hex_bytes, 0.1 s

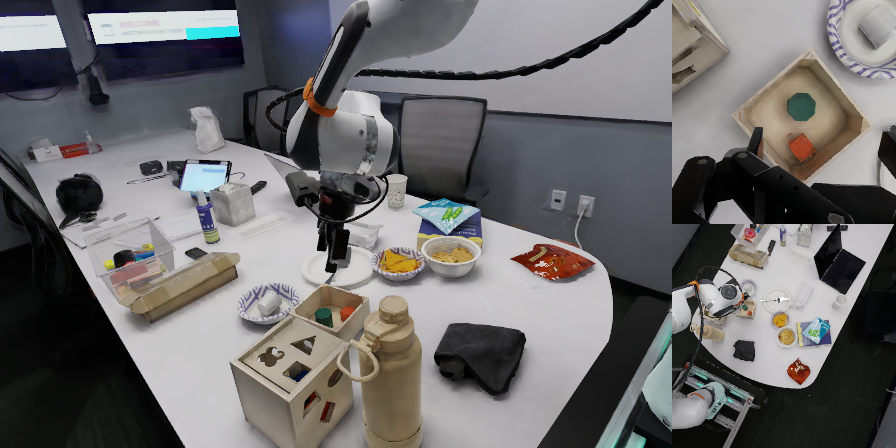R -61 416 698, -28 96 -5, -24 -1 97, 87. Camera 592, -4 43 90, 100 9 0

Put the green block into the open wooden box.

80080080080A7F17F8000
